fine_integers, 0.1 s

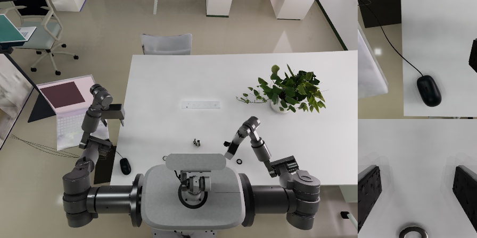R 361 -278 37, 3 4 -100, 85 -52 0, 58. L 474 428 209, 0 1 -100, 3 -100 -1, 94. Camera -126 45 1249, 52 0 -85, 0 -100 0
36138,-27825,3683,-27158,-15266,-717,5799,47411,42850,20871,-31349,-516,76,9394

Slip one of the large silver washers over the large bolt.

31819,-33994,2197,-27326,-15638,-127,5925,47418,42852,20883,-31352,-510,67,9394
